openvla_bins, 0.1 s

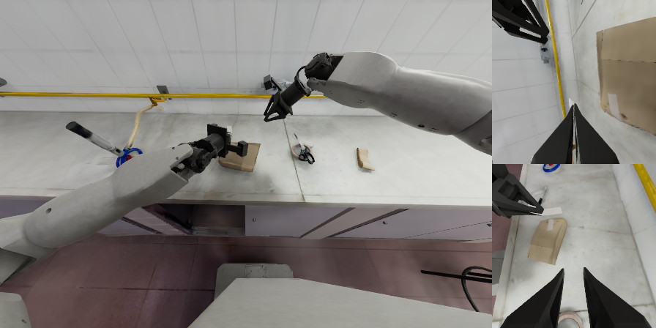R 82 -187 539, -64 41 65, 9 -80 59, 31. L -66 -114 516, 33 -48 82, -13 84 54, 1. Base. Head 0 52. Camera 497, 0 -60 -80

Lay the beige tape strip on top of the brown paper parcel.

131 131 132 126 129 128 92 132 126 128 129 129 129 1 128 128 128 128 128
